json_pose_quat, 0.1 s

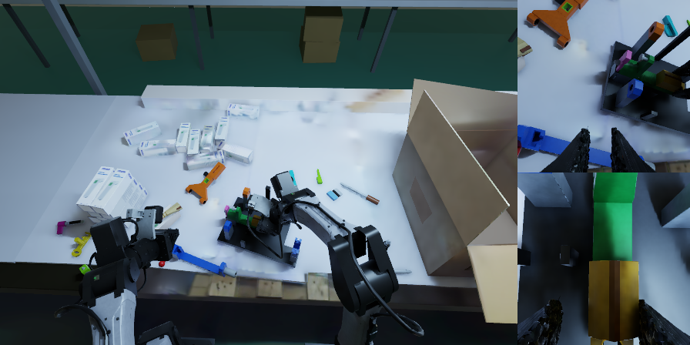R 365 4 80, 15 49 -86, 96 -29 1, 50. L 252 239 219, 73 -29 -61, -11 -94 32, 17. Camera -53 -8 872, 62 3 -78, 4 -100 -1
{"right": {"position": [0.365, 0.004, 0.080], "rotation": [0.157, -0.774, -0.574, -0.216], "gripper": 0.050}, "left": {"position": [0.252, 0.239, 0.219], "rotation": [0.171, 0.898, 0.016, 0.405], "gripper": 0.017}}

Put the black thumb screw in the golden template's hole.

{"right": {"position": [0.370, 0.005, 0.099], "rotation": [0.154, -0.769, -0.575, -0.234]}, "left": {"rotation": [0.172, 0.898, 0.016, 0.405]}}
